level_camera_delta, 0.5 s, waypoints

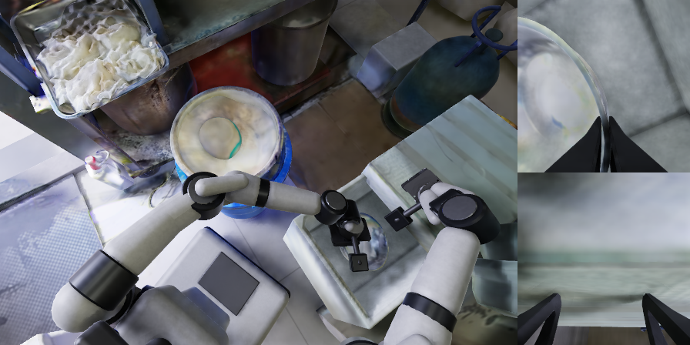R 423 633 153, 46 86 21, -54 9 84, 68. L 250 802 53, 5 95 -30, -100 3 -6, 6. Camera 1324, 0 95 32, 100 0 0

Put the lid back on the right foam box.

R500500500500500500501 L500515501501501499494
